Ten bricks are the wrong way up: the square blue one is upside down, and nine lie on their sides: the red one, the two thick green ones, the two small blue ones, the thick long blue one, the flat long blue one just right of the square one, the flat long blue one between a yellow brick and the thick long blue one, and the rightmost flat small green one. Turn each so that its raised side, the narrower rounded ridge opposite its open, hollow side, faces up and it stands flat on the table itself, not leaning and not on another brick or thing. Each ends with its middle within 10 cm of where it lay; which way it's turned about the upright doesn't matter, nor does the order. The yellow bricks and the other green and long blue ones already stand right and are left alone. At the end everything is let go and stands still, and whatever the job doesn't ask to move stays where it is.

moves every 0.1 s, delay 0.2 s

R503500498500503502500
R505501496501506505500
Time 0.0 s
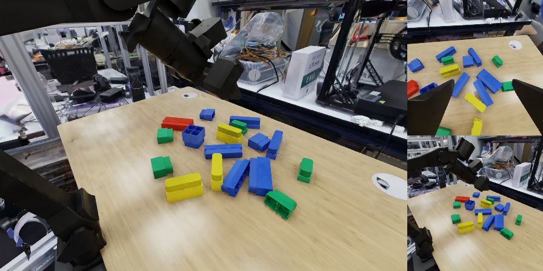C533 R509534350563567539554498416087

R514515490502515512500
R521530485503523517500
R526541481503530520500
R526544481502531519500
R526544481501531517490
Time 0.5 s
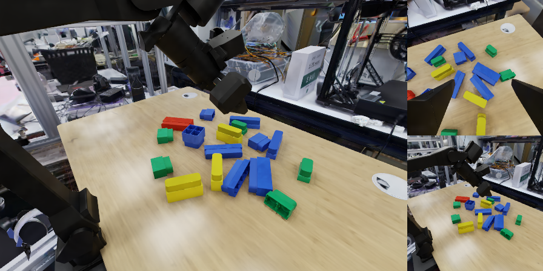C533 R515541345559577526531508405086

R526544482500531517490
R527545480498533516485
R527547480497534515494
R526547480495533513487
R526546481494532512500
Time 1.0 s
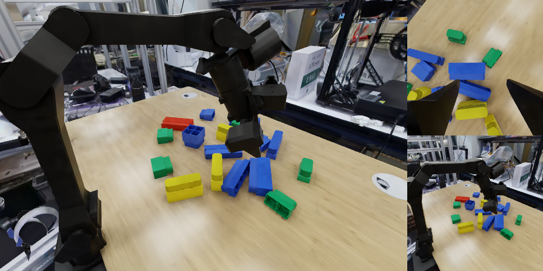C533 R528563336539592495473507404065

R524542482493530510495
R522540483492528509500
R515527489494519506500
R510516493496511503500
R505506498498504501500
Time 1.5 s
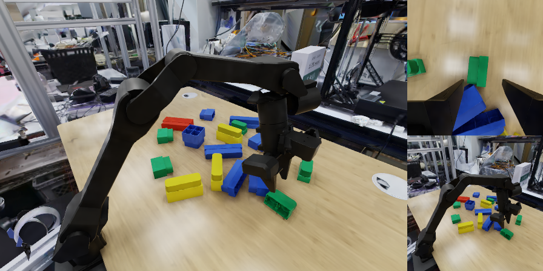C533 R540585326513594469429487431057

R501503500
hold
hold
hold
hold
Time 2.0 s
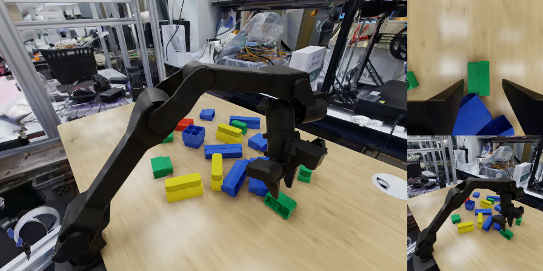C533 R541587325509593465425483436057

hold
R501509500
R502520501501499500500
R502523499
R502519498
R501512498
R500508499
R500504499499500500470
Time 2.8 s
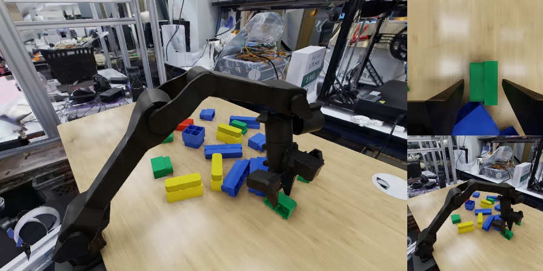C533 R542595325509594466425484435057

R500502499500500500470
R500502500500500501484
R499502500
R500500500500500500495
R500501500500500500495
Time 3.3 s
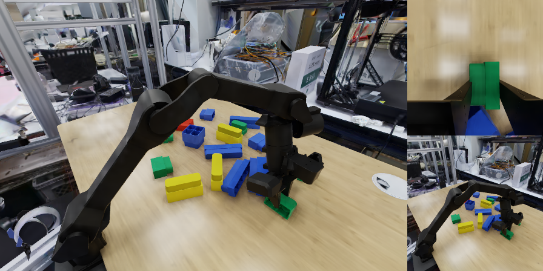C533 R542597325509594466425484435032

R500501500500500500505
R499493500
R499484500
R502474496503487501500
R503468491506475503500
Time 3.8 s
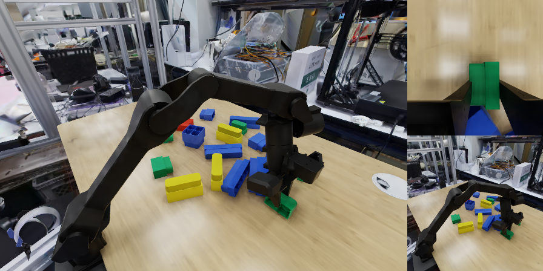C533 R542595325509594466425484435033

R506477488507463503500
R506490486506459503500
R507500486504456501500
R507502486503455499500
R507504486502454497500
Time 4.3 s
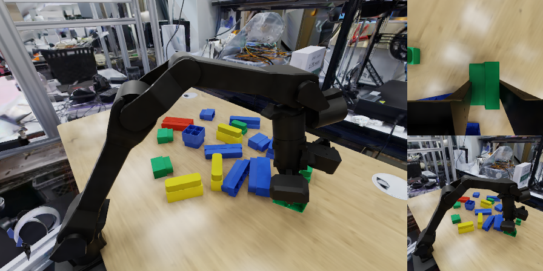C533 R544586320517597484469490405033

R506506487500453496500
R506508486499454494500
R507508486498456493500
R506509488497460493500
R505510489497464492500
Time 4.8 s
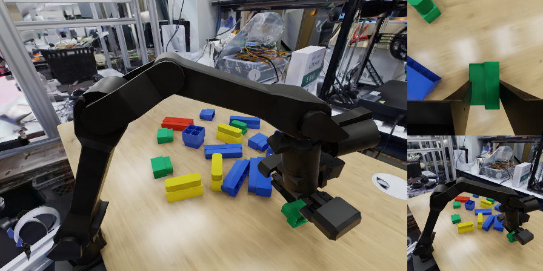C533 R547589313526596507546494411033

R504511491498471493500
R504510493498476494500
R502510495498486497500
R501510498499492498500
R501505499499497499500
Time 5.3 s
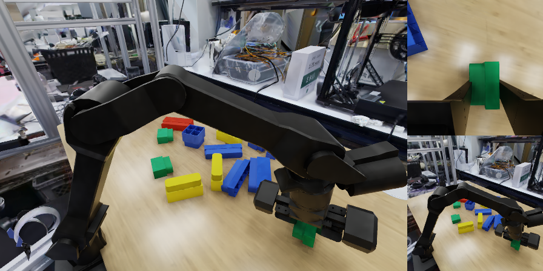C533 R549594308529594520583486446033

hold
hold
hold
hold
R501499500500500500517
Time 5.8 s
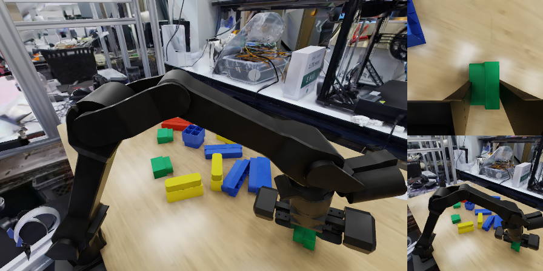C533 R549596308529593521586484451033

R500499500500500500517
R500491500499499499510
R499484500
R498480500491487496500
R497480500482477493500
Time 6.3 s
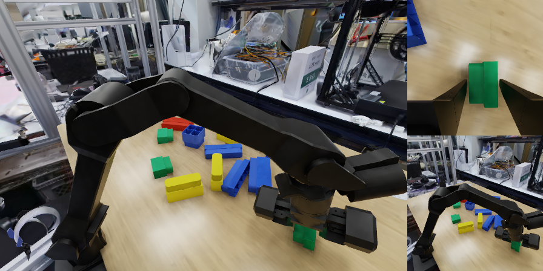C533 R549595308529593521586484451049

R496486500477471492500
R497492499477471493500
R498496499476470494513
R499497500474468494513
R499498500473468496518
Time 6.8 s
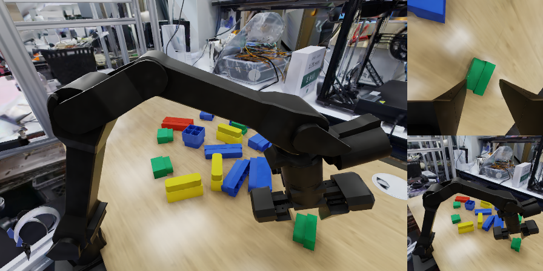C533 R548588308534594506594466498052

R500499499472468497510
R501500500471468498518
R502500500471469498510
R503501500473472500507
R503501500475475501500
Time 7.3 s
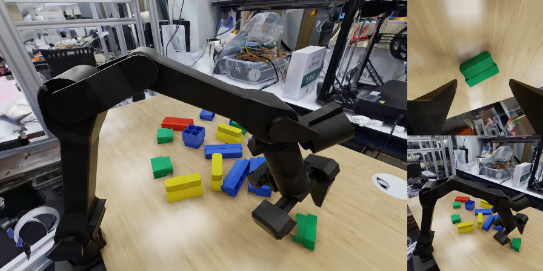C533 R548588308542589485574475563083

R503501500482483501500
R501502500488489501500
R501501500495496500500
hold
hold
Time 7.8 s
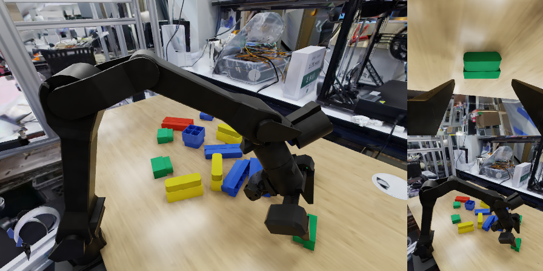C533 R549588308549583474548500588086

hold
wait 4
R503510499
R506520498500501500500
R507521497
R505518498
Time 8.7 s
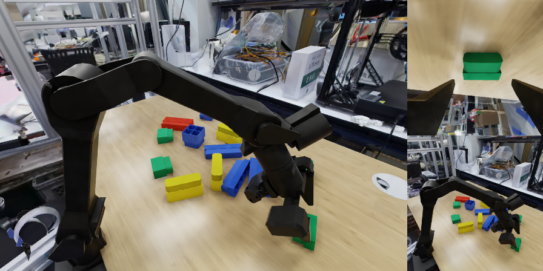C533 R550591308549583473548500588086

R503511498
R502507499
R501503500500500500468
R501502499500500500468
R500502499500500500482
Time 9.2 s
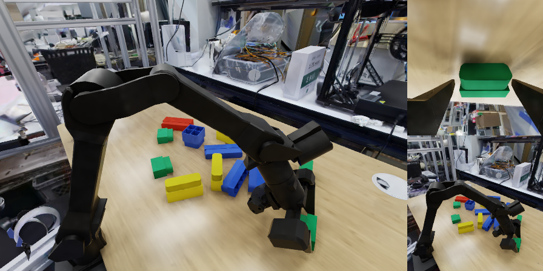C533 R552597307549583473549500587079

R501500500500500500495
R500500501500500500495
R500500500500500500495
R500500500500500500505
hold
R500493500503502499500
R500486502505503498500
R499484502514512493500
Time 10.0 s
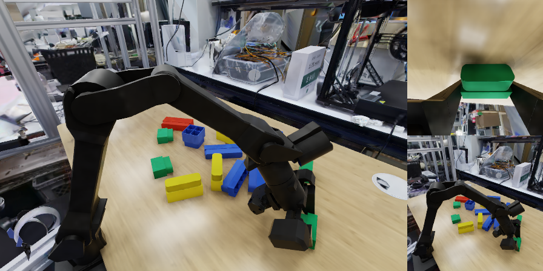C533 R552597307549583473549500587060

R499484503522520488500
R497490504530526487500
R497492503534529486500
R497494504535528487500
R498496504534526488500
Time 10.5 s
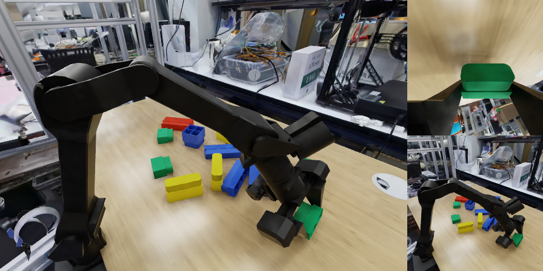C533 R551591308555582485570465563060

R497498505535525489500
R497498505537525489500
R497498505537524491500
R498499505536522492500
R497500505539521493500
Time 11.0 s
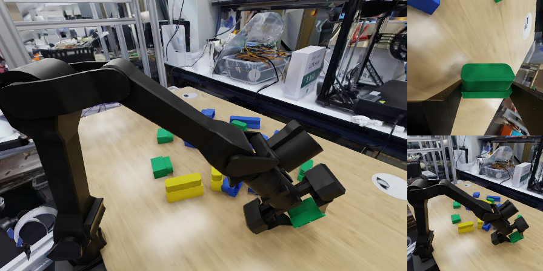C533 R550590311567574503574433493060

R497501504542521493500
R497502505543519494500
R497503505542517496500
R497505504539514497500
R497509503537512498500
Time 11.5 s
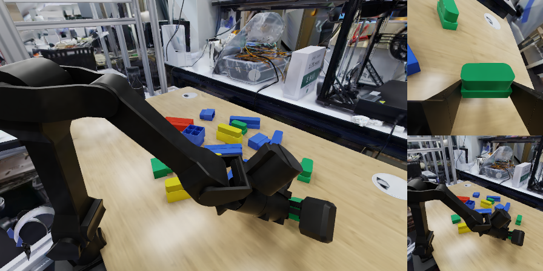C533 R548591313579558520551455427060

R497513503529508499500
R498516503522505499500
R499514501511503500500
R499512501504501500500
R500506499
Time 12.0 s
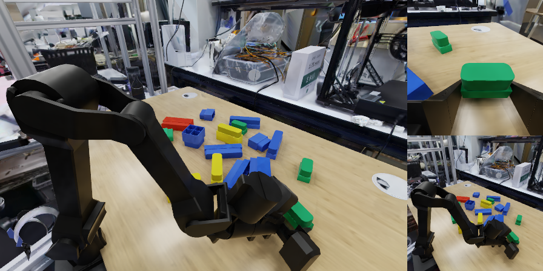C533 R547596315585543531535498406060

R500502499
hold
hold
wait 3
R501499500500500500517
R500499500500500500517
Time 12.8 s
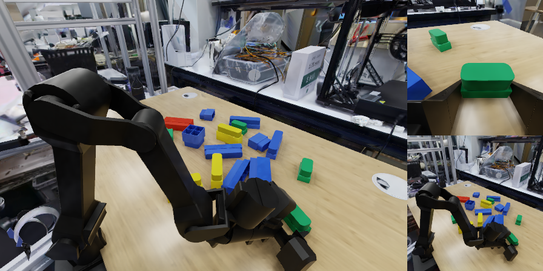C533 R547598315585542531534500406060

R494494498500500500510
R488489497
R478481497509503508500
R470476499517506515500
R475479506526511524500
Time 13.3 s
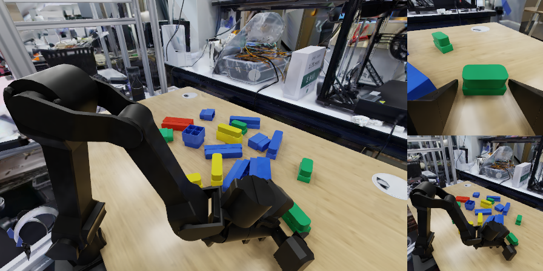C533 R544594314585542531534502406076

R483487512530515529500
R490492516531518531500
R493495516529519530500
R495497518527521531500
R496498519526524533500
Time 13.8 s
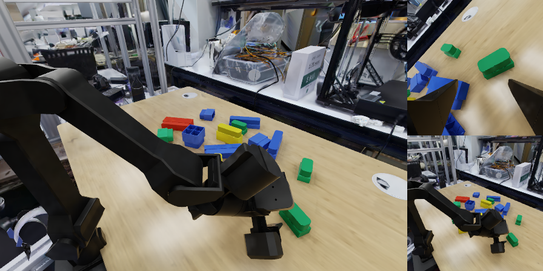C533 R535587318569563536498551414076

R497500519524525533500
R497500518521525533500
R498500518518527533500
R498501519516529533500
R499502520514531533500
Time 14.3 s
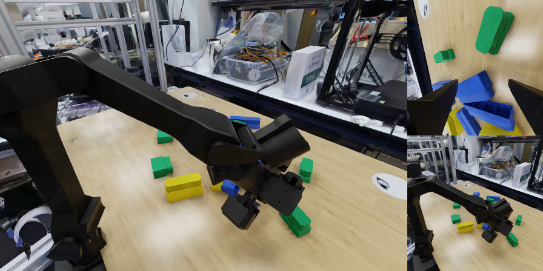C533 R533586327545581539435559453076

R499502520512532534500
R500501518508530531500
R499501517505528529500
R500501512503519519500
R500501507501512512500
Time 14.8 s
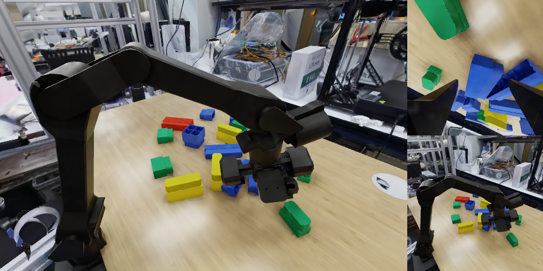C533 R532587337516591537401515507076

R500501503500505505500
R500500501500502502500
hold
hold
hold
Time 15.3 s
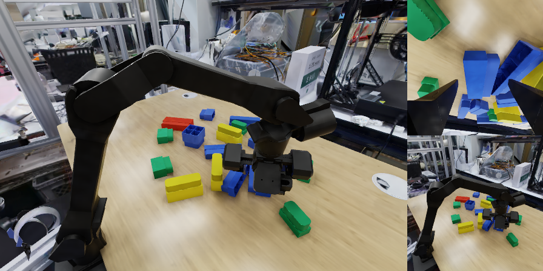C533 R532587340508593536402500522076

hold
R500510500
R500521500
R501524500
R501521500
R500513500
R500507500
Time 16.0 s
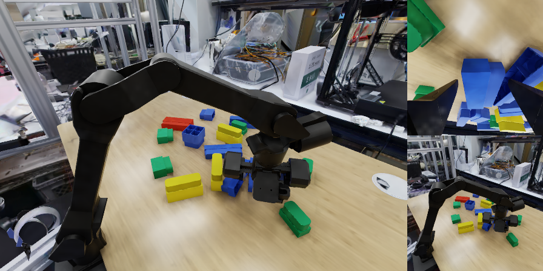C533 R532594340508593536402499522076

R500503501501501500470
R500502500501501500470
R499502500500500500484
R499500500500500500495
R499500499500500500495
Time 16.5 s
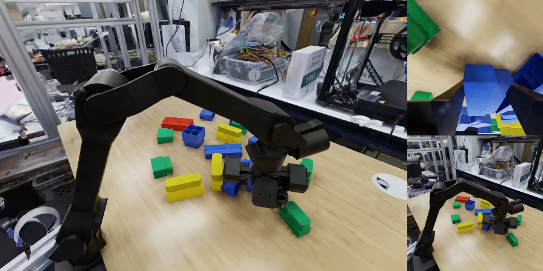C533 R532597340508592537403500523051

R500500500500500500495
R499501500499500500505
R499493499
R499485497
R499465495497493493500
R498449493495487486500
R498451493490478477500
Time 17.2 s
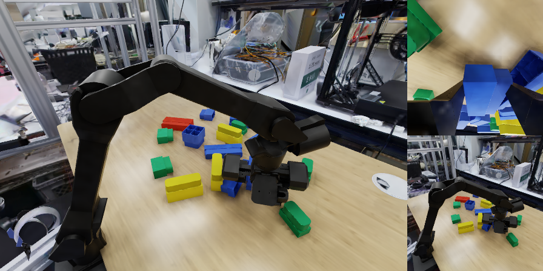C533 R532593339508593536402500522052

R498461494486472472500
R498472496484470471500
R499477495483472472500
R499480496480473471500
R500481496478472469500
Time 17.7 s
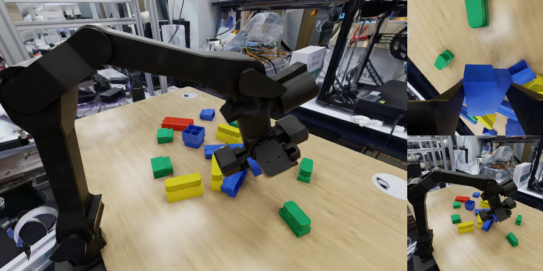C533 R531574336533590528411540476052

R499484496476474470500
R499486497476477472500
R499487497472478472500
R499488496470479471500
R499492496467481471500
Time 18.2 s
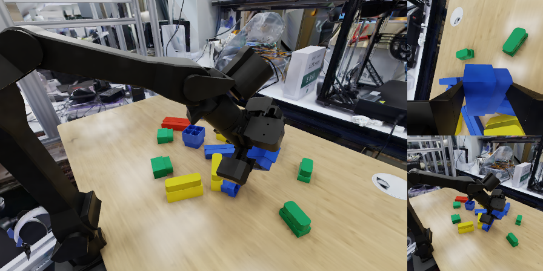C533 R531566334564574519460553425052

R499495496467484471500
R499504497469489475500
R499511498472492479500
R500520498482496486500
R501526500490497492500
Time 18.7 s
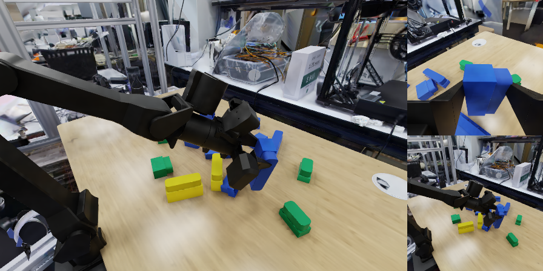C533 R531565333588546510505511401052

R501521500497499497500
R501512500
R501505500
hold
hold
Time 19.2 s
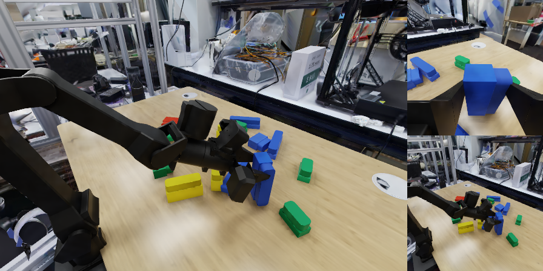C533 R531574332592537508510497401052

hold
R500499500500500500527
R501497501500500500527
R500490500500500500517
R499484500
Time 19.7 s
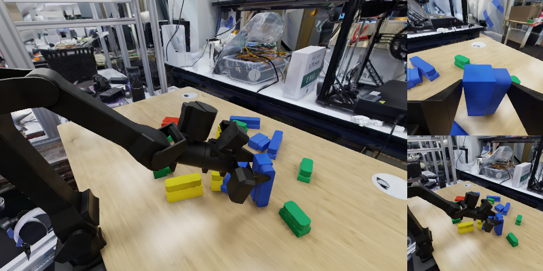C533 R531575332592538508510497401071

R499473499493496503500
R499464499486493507500
R499470498478486511500
R498482497473481515500
R498492498471476518500
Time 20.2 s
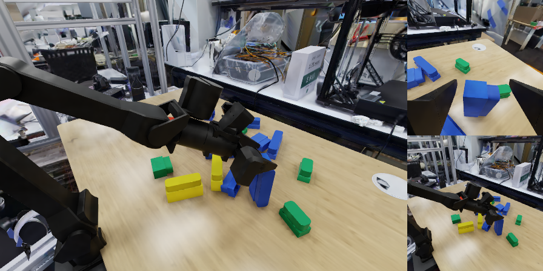C533 R531564332589545509517486403079

R498497498472473519500
R498503498475471520489
R498504498478470520489
R499506499483469520491
R499508499486468520494
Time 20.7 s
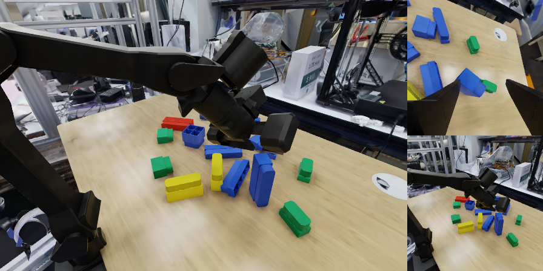C533 R530560331563576517565461435067

R499510499491466521491
R500511499495465522500
R500515502501467520500
R500519503505470518500
R500519505504481512500
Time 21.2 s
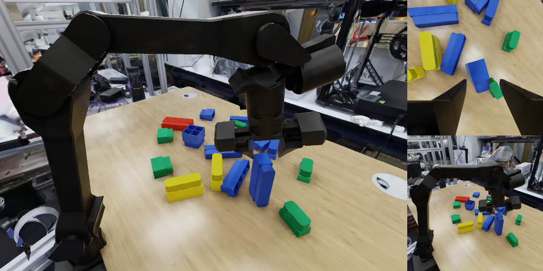C533 R530565330517594529598485489052

R500516504502492505500
R501509503
R500504501
hold
hold
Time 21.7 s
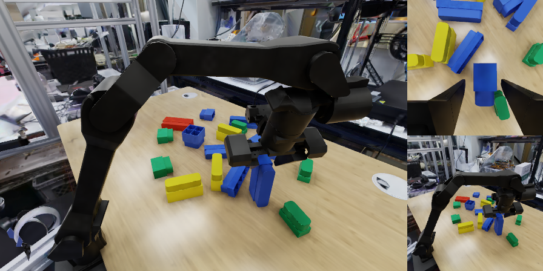C533 R530572332496594535599500512054

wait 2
R500510502
R501520504
R501524505
R500521504
R500513502
R500507501
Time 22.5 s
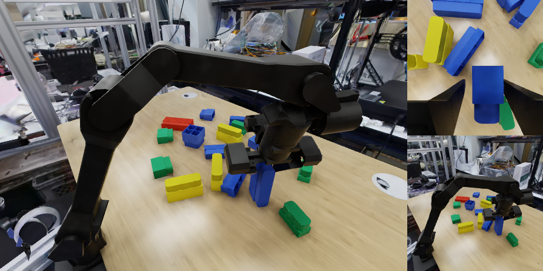C533 R530579333496594535599499512054

R501503501500500500468
R501502500500500500468
R500501499500500500483
R500501500500500500495
R500501501500500500495
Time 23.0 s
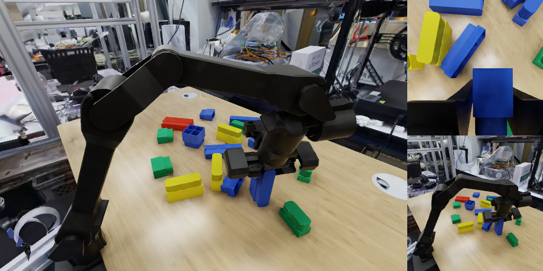C533 R530582334496594535599500512028

R500501500500500501495
R499493500500499501505
R500484499
R506474500496492493500
R511467500492484487500
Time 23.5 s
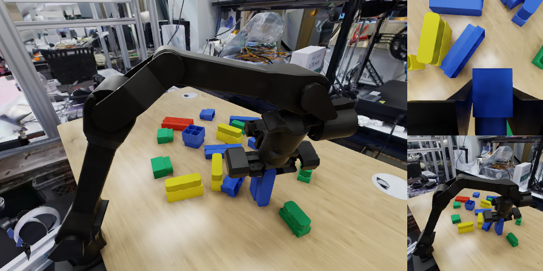C533 R530581334496594535599500512028

R518477501486475481500
R521491502482471479500
R524503502480470479500
R524506502480471481500
R524509502479471481500
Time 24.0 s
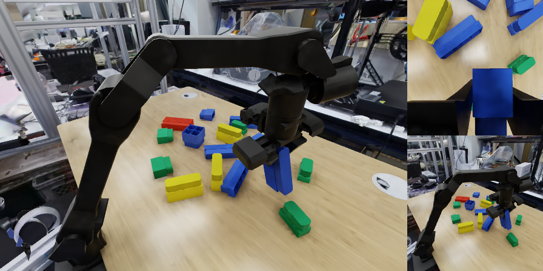C533 R537572334511598518586482548028

R526512503477471481500
R525514503476473482500
R523514503477476484500
R518515503481482488500
R514515502485487491500
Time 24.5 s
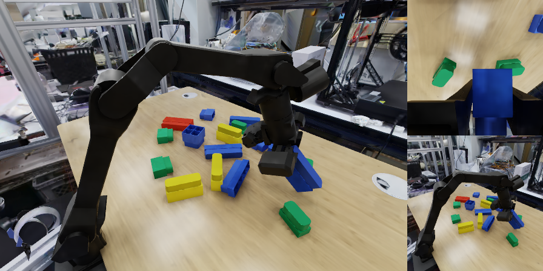C533 R549578336538592495544487589028

R508511502492493495500
R504510500496497498500
R493514502498499500514
R484519505
R482523507500500500495
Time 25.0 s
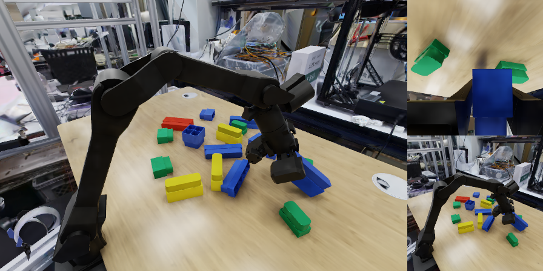C533 R554585337549586487526499596031

R487521505501500500484
R492518503
R492520501
R493517500
R494514501499500503500
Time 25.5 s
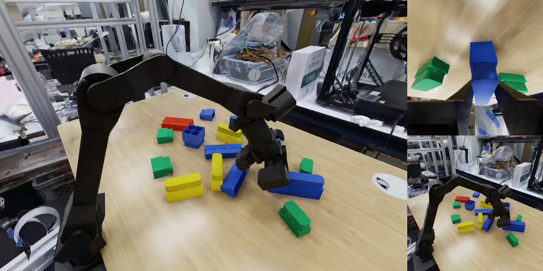C533 R549590338554583487527498596028

R495513501499500503500
R495512501500499504500
R495512501500499504500
R494512501500499504500
R495512502500499503500
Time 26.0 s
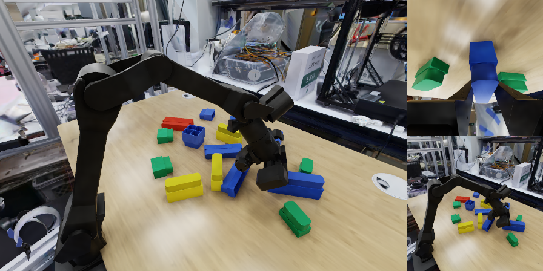C533 R549590338555582487527497596028

R495512502499499504500
R494513501499499504500
R494512501500499504500
R494513501499499504500
R495512501499499504500
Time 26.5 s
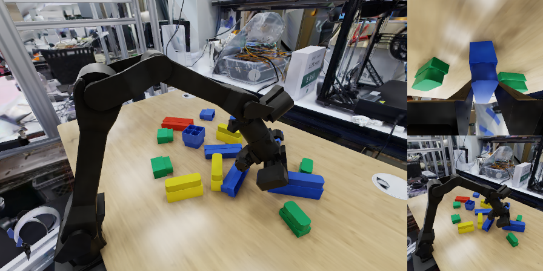C533 R549590338555582487527497596028

R495512502500499504500
R495512501500500503500
R494513501499499504500
R496503500499499504500
R498493500500499504500
R498491500500499504516
R497489500500499503516
R498483501501501501507
R497479502501503500500
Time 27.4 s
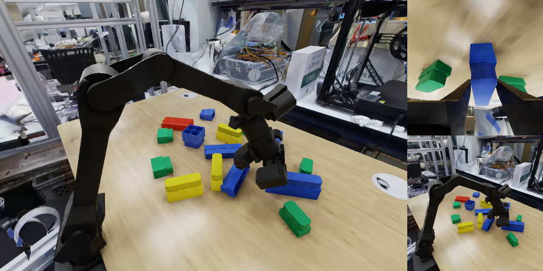C533 R547589338549586487526499596042

R488481507509515502500
R479484511517528504500
R475491514521538505500
R475498516521540506500
R477504516519542506509
